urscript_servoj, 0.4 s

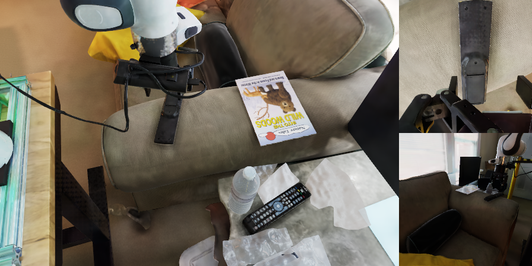R joints 18 9 -13 -151 21 159 -80, 427 38 239, 1 8 -100, -92 39 3, 74. Camera 381 -440 763, 15 54 -82, 96 -27 0
servoj([0.3222, 0.1494, -0.2217, -2.6282, 0.3687, 2.7783, -1.3914])
rq_move(40)

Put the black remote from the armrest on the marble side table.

servoj([0.2103, 0.3880, -0.0818, -2.5439, 0.5668, 2.9262, -1.5774])
rq_move(37)
